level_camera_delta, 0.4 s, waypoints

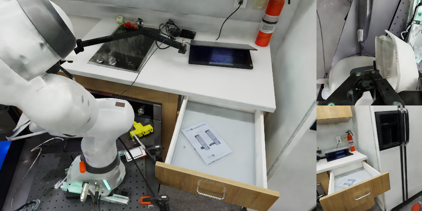R -385 631 657, 12 96 -26, 43 -29 -86, 43. Camera 875, 0 72 70, 100 0 0

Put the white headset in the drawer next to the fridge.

R607491534495548504460
